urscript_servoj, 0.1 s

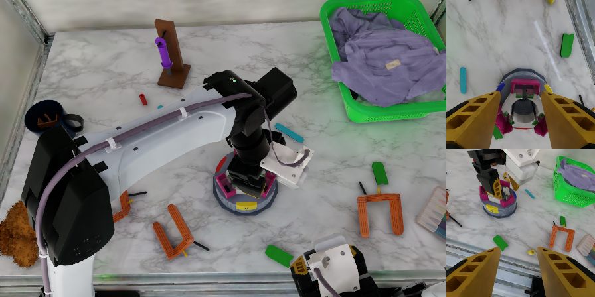R joints 111 73 48 -79 51 94, 76 -126 141, 79 10 -61, 27 -94 19, 52. L joints -49 118 99 -64 16 68, 240 -50 92, -14 -28 -95, -88 48 -1, 58. Camera -4 8 696, 45 4 -89, -1 -100 -5
servoj([1.9340, 1.2750, 0.8347, -1.3822, 0.8845, 1.6434]) # right
rq_move(113) # right
servoj([-0.8508, 2.0547, 1.7351, -1.1131, 0.2865, 1.1835]) # left
rq_move(95) # left

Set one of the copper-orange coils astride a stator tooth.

servoj([1.6594, 1.3489, 0.9087, -1.4340, 0.7041, 1.3997]) # right
rq_move(130) # right
servoj([-0.7111, 1.7428, 1.3678, -0.8918, 0.4399, 1.0507]) # left
rq_move(94) # left
